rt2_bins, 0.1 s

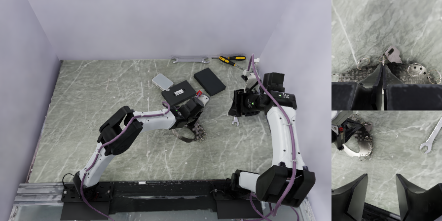R 269 -293 210, 53 33 -78, 26 -94 -22, 43. L 332 -148 34, 56 -45 -70, -63 -78 0, 2. Camera -178 11 957, 52 -3 -86, -2 -100 2

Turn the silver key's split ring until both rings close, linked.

0 128 128 128 128 128 128 127 128 128 128 128 128 128 255
